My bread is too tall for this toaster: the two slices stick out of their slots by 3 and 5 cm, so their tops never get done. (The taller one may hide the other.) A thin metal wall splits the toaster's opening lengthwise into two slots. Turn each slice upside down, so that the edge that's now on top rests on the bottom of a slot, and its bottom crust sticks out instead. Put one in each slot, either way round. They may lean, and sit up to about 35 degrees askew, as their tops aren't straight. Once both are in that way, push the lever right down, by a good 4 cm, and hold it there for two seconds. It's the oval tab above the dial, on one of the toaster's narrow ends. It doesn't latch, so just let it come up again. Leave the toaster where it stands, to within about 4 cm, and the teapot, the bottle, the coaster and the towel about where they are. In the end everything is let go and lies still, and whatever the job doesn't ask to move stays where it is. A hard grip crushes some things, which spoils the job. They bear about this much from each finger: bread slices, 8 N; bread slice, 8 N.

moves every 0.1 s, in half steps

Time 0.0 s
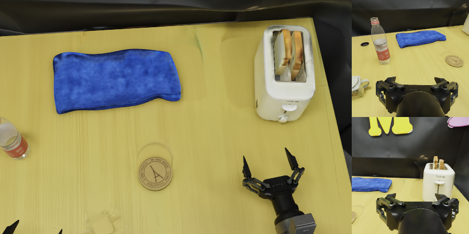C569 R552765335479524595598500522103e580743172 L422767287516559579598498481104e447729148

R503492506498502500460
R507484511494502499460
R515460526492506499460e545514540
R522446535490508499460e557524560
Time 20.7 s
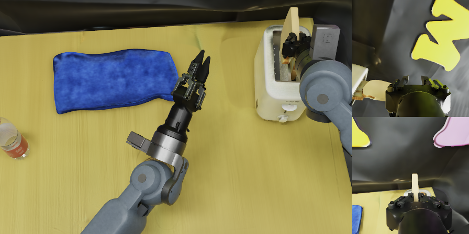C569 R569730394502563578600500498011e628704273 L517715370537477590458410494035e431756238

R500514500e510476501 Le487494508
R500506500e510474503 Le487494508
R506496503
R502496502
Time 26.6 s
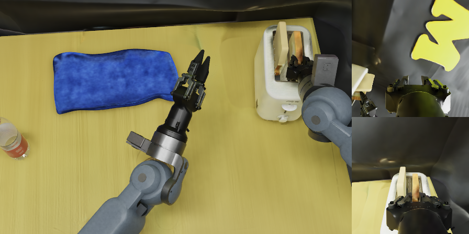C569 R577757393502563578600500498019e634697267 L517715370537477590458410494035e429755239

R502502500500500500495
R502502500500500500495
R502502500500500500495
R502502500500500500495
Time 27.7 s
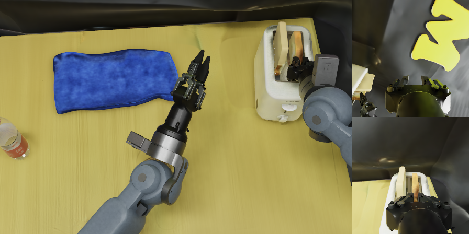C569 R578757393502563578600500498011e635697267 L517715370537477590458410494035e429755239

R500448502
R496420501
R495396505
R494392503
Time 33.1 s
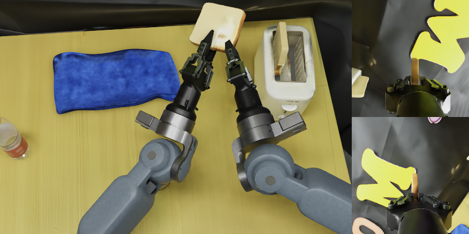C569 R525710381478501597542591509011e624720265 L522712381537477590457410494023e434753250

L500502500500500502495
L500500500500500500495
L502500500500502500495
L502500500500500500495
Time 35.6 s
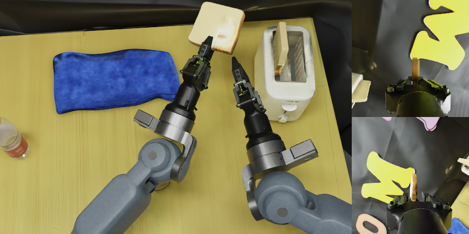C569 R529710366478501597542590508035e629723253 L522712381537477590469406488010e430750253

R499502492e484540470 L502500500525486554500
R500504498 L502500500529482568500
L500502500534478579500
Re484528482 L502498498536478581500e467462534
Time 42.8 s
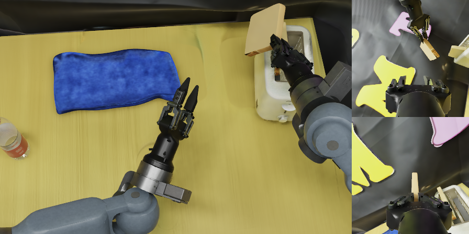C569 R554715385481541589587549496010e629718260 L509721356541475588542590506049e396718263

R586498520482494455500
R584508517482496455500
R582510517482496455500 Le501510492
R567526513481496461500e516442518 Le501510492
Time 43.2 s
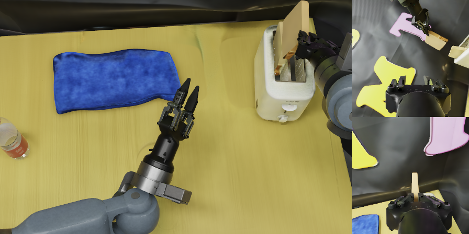C569 R569717387492555583598520496010e631708264 L509721355541475588542590506049e396719262

R557536514484496466500e517444512
R537556507489498474500
R522568505492500483500
R508570499493498491500
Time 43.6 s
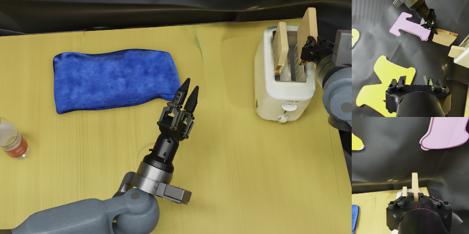C569 R577727389502562578600500498010e634702265 L509721355541475588543590506049e396719262

R502564500e513480490
R504546499e515470492
R510528499
R506512503
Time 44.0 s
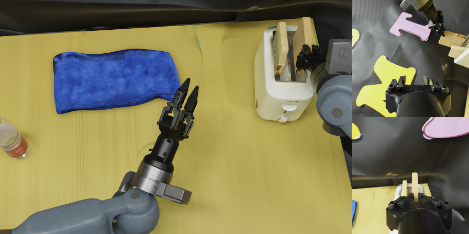C569 R577735389502563578600500498010e635699264 L509721355541475588542590506049e396719262

R504508501
R504506501e504492499
R504506501
R506504501
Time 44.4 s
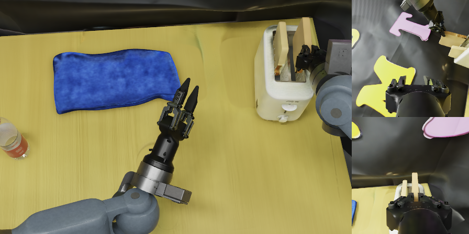C569 R577735389502563578600499498010e635698264 L509721355541475588542590506049e396719262

R506504501
R502504498
hold
hold
hold
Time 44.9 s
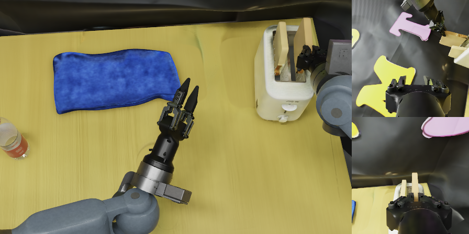C569 R578736389502563577600499498010e635698264 L509721355541475588542590506049e396719262

hold
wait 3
R500506502
R500512502
R502528500
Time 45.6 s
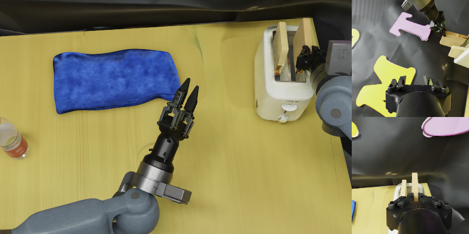C569 R577737389502563578600500498010e636698264 L509721355541475588542590506049e396719262

R500542500e504488497
R503554494e507486495
R507550491
R506550489
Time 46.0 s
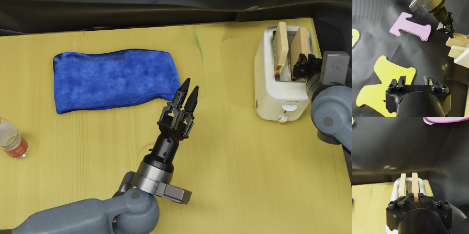C569 R578746388502563578600500498010e637697262 L509721355541475588542590506049e396719262

R502558486
R501548490
R503538494
R504524499
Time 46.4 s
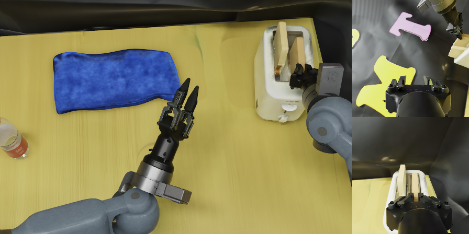C569 R578755386502563577600500498010e637699261 L509721355541475588542590506049e396719262

R502520498
R500510500e501492504
R500506500e501490504
hold
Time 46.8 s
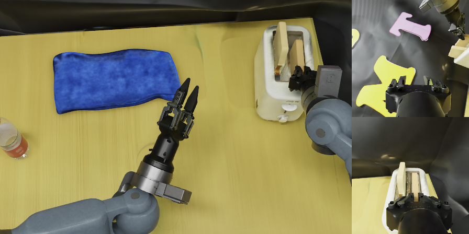C569 R578756386502563577600499498010e637698261 L509721355541475588542590506049e396719262

hold
hold
hold
R502500500500502500511
R500500500500500500511
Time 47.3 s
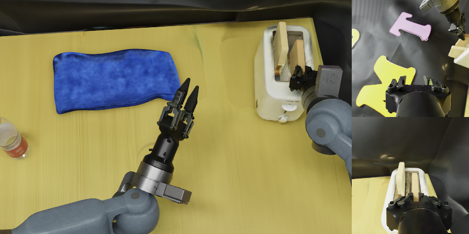C569 R578757386502563577600500497016e637698261 L509721355541475588542590506049e396719262

R498500500500500500508
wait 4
R498498500
R498498498
R496486483
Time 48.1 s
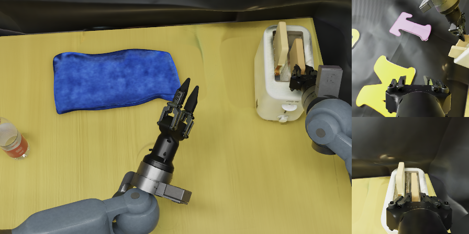C569 R578756386503564577600499497020e637698261 L509721355541475588542590506049e396719262

R496476469
R498462455
R495458447
R486472438
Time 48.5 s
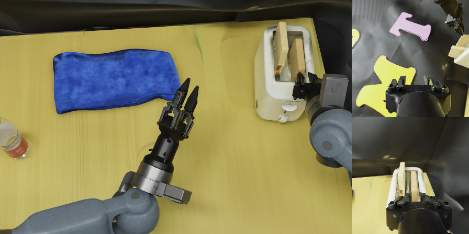C569 R578750376503563577600499497020e640694256 L509721355541475588542590506049e396719262

R479490431
R474514426
R470528425
R475528442
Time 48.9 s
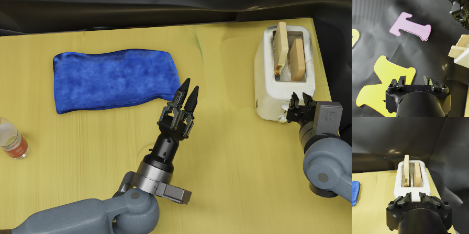C569 R574751364503563578600500497020e643692251 L509721355541475588542590506049e396719262

R483518459
R494508481
R499504492
hold
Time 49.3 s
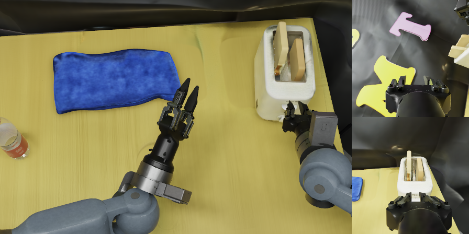C569 R571753360502563577600500497020e643692250 L509721355541475588542590506049e396719262

hold
R504516503500500500480
R503530506500500500480
R505550509500500500488
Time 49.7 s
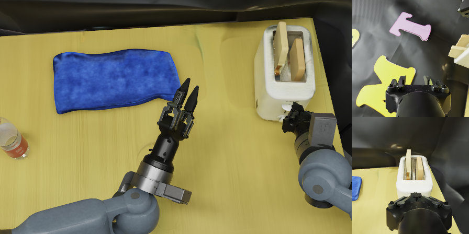C569 R572756360502563578600500498000e643693250 L509721355541475588542590506049e396719262

R502558512
R505562507
R504558503
R504556501
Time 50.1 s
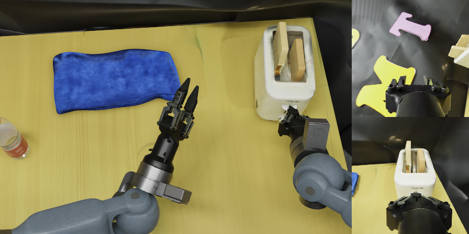C569 R572767362502562578600500498000e641697251 L509721355541475588542590506049e396719262

R502556498
R504554499
R505558495
R505544495e492524499
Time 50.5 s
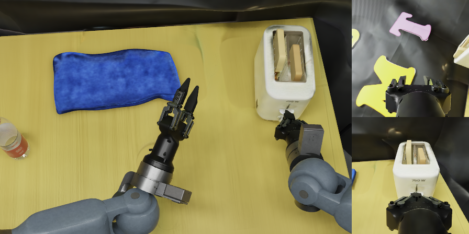C569 R571775363501562579600500498000e640700252 L509721355541475588542590506049e396719262

R505532495e494520497
R505520495
R505514495
R504512497
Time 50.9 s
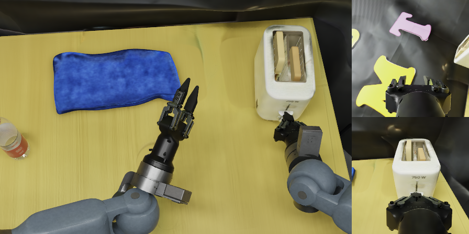C569 R571778363501562579600500498000e640702252 L509721355541475588542590506049e396719262

R504512497
R504508497
R503506496
R502504498
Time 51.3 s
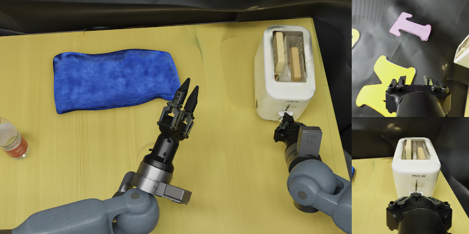C569 R572778362502562578600500498000e640702252 L509721355541475588542590506049e396719262

R502504498
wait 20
R502500500
hold
R500488498
R500476498
R500456502
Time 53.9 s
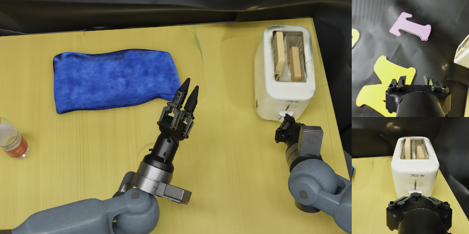C569 R572778361502564577600500498000e640701251 L509721355541475588542590506049e396719262

R497442506
R495438505
R495436505
R495446505
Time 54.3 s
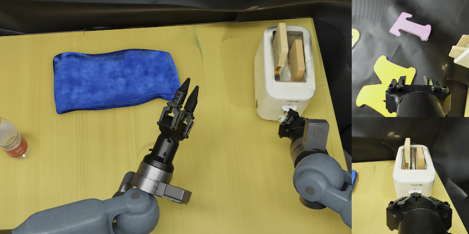C569 R573768361502564577600499497000e641698251 L509721355541475588542590506049e396719262

R495454505
R493468505
R493476507
R495486505
